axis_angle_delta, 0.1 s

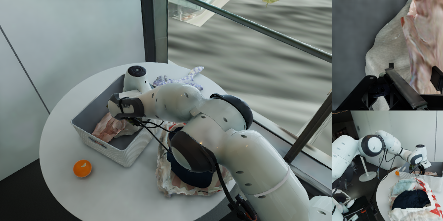R 786 111 58, 21 11 -97, 86 45 24, 55. Camera 60 336 969, 56 -33 -76, -51 -86 0

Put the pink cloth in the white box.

position: 0.4 0.1 0.6; rotation: 0.34 -0.94 -0.02 1.3; gripper: 5.4
